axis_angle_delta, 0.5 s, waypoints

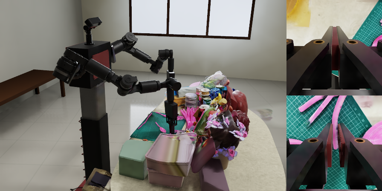R 546 -36 17, 5 8 -100, 78 -62 -1, 7. L 428 343 109, 1 0 -100, 50 -87 1, 0. Camera 939 -1677 888, -32 88 -34, 94 34 0

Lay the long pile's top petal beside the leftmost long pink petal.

right position: -1.0 0.5 2.0; rotation: 0.31 -0.95 0.02 3.6; gripper: 0.0
left position: 0.0 0.0 0.0; rotation: 0.53 0.44 -0.72 0.4
